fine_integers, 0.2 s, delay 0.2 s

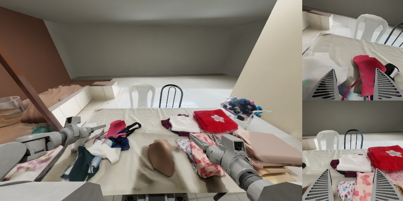R 211 -259 214, 93 0 -37, -1 -100 -2, 119. L 340 429 141, 81 -8 -59, 6 -97 22, 107. Base. Camera -119 27 634, 87 1 -50, 0 -100 0
21091,-25857,21437,-25949,318,-17509,11895,33968,42929,14095,26485,2258,13334,10660,0,0,0

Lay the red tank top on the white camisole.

21091,-25857,21437,-25950,318,-17509,11896,35930,41887,11397,26086,2470,12643,7094,-14,4,1
